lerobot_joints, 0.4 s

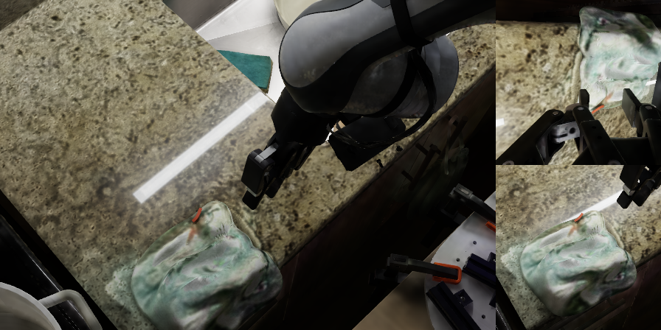R joints 30 -6 6 -154 69 149 -27, 309 -331 90, 54 4 -84, 84 5 55, 39. Camera 546 -98 877, -29 -32 -90, -74 68 0
{"j1.pos": 30.2, "j2.pos": -6.3, "j3.pos": 5.7, "j4.pos": -153.7, "j5.pos": 69.3, "j6.pos": 149.4, "j7.pos": -27.4, "grip.pos": 44}

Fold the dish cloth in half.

{"j1.pos": 30.8, "j2.pos": -2.8, "j3.pos": 5.8, "j4.pos": -151.8, "j5.pos": 74.1, "j6.pos": 150.8, "j7.pos": -31.9, "grip.pos": 45}
